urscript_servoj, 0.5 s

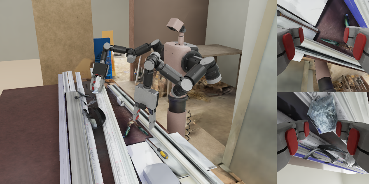R joints -33 60 -106 46 52 -85 -52, 571 -540 73, 35 31 -88, -66 75 0, 74. L joints -152 -71 121 -78 -62 117 -73, 435 359 142, -3 -27 -96, 54 -82 21, 106. Camera 946 1678 866, -32 -88 -34, -94 34 0
servoj([-0.5699, 1.0394, -1.8438, 0.8072, 0.9065, -1.4766, -0.9156]) # right
rq_move(77) # right
servoj([-2.6462, -1.2364, 2.1203, -1.3701, -1.0809, 2.0384, -1.2745]) # left
rq_move(0) # left

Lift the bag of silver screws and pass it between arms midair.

servoj([-0.5776, 1.0401, -1.8410, 0.8123, 0.9063, -1.4713, -0.9168]) # right
rq_move(137) # right
servoj([-2.6600, -1.2854, 2.1086, -1.3473, -1.0378, 2.0573, -1.2161]) # left
rq_move(1) # left
